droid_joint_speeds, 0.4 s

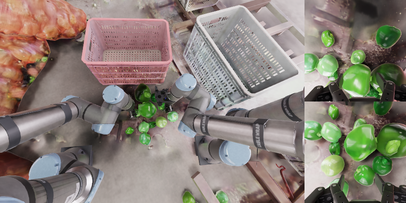R joints -34 -94 -145 -22 97 -42, 289 -127 146, -2 20 -98, 99 15 1, 70. L joints -116 -97 -141 -24 81 -129, 275 56 143, 5 -19 -98, 98 20 1, 77. Camera 70 4 905, 31 -8 -95, -8 -99 6

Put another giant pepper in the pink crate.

[0.06, -0.56, 0.00, 0.57, 0.00, 0.06, 0.23, -0.04, -0.54, 0.02, 0.53, -0.01, -0.05, 0.08]
